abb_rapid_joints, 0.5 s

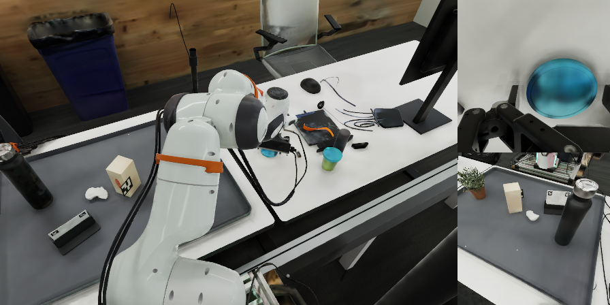R joints -36 47 -13 -95 22 152 -20, 485 -534 -3, 13 -12 -98, 69 73 0, 88. Camera -203 -9 892, 61 -30 -73, -44 -90 0
MoveAbsJ [-36.2,47.0,-12.6,-94.8,22.2,151.6,-19.9], vmax, fine, tool0;
g_MoveTo 88.0;

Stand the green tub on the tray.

MoveAbsJ [-35.8,46.3,-12.9,-95.5,22.1,151.4,-19.8], vmax, fine, tool0;
